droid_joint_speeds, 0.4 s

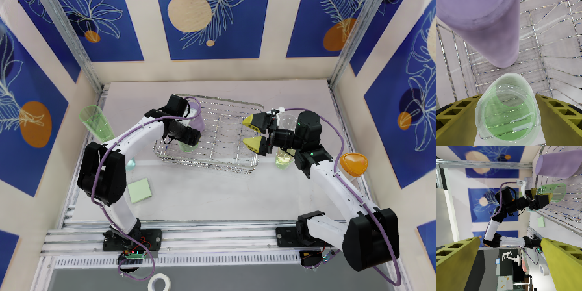R joints 14 62 40 14 -60 83, 259 -92 288, 28 96 -7, -2 -7 -100, 92. L joints -26 99 74 -39 1 2, 374 122 110, 39 -20 -90, -44 -90 0, 74. Camera -191 -7 950, 52 0 -85, -2 -100 -1

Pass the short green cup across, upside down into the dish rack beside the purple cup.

[0.00, 0.00, 0.00, 0.00, 0.00, 0.00, 0.00, 0.00, 0.00, -0.02, 0.02, 0.00, 0.00, 0.65]
